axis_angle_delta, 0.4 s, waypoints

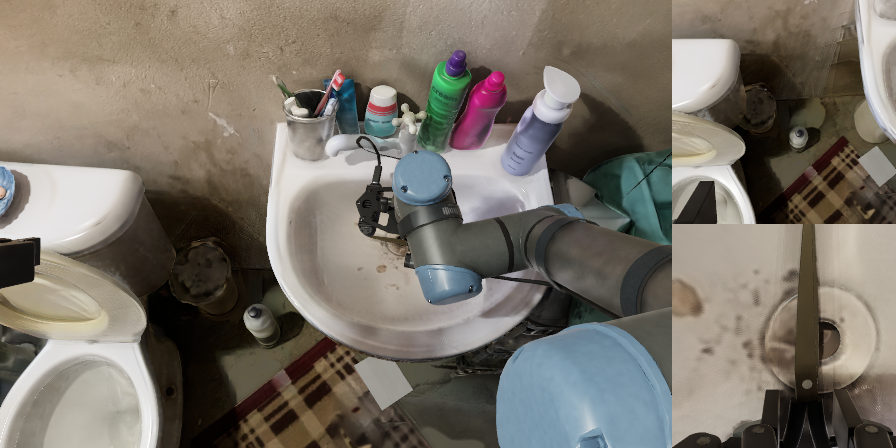R 590 -49 -115, 8 -10 -99, 98 -18 10, 28. L 373 358 410, 45 -1 -89, -3 -100 -1, 88. Camera 242 67 784, 39 4 -92, 4 -100 -2

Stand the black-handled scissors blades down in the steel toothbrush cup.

right position: 0.0 0.0 0.6; rotation: 0.88 0.16 -0.45 0.2; gripper: 3.6
